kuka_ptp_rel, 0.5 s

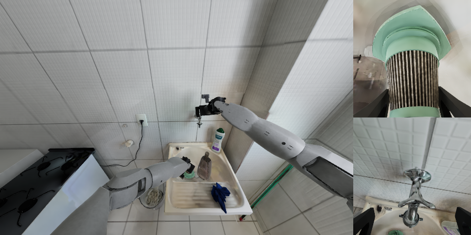R joints -63 -38 56 96 -102 -45 -56, 766 -115 435, 77 14 -62, 17 -98 0, 89. L joints 54 16 -93 -56 -105 -35 11, 666 -32 -79, 36 -23 -91, 62 78 5, 55. Torso joints -153. Base. Camera 149 61 779, 85 1 -53, 0 -100 -2

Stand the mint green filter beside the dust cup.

L: PTP_REL {A1 -1.90, A2 -1.60, A3 2.55, A4 3.08, A5 -4.05, A6 0.86, A7 -1.94}
L: GRIP(45.5)
